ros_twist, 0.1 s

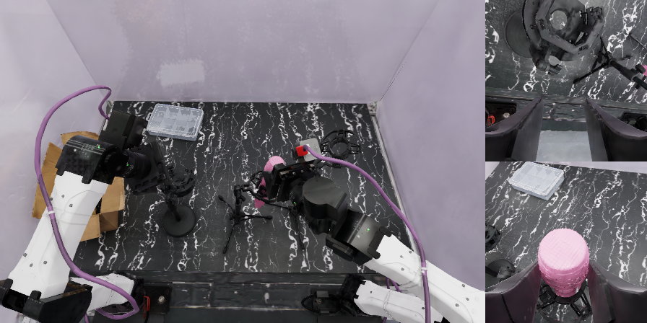R 258 -77 310, 89 40 -22, 37 -91 -17, 45. L 236 204 274, 40 -14 -90, 30 -91 28, 43. Camera -82 4 899, 53 0 -85, 1 -100 1

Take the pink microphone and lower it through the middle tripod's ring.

right_twist: {linear: {x: -0.004, y: 0.007, z: -0.044}, angular: {x: -0.03, y: 0.03, z: 0.00}}
right_gripper: {position: 0.000}
left_twist: {linear: {x: 0.016, y: 0.077, z: -0.015}, angular: {x: 0.09, y: -0.01, z: 0.04}}
left_gripper: {position: 0.042}
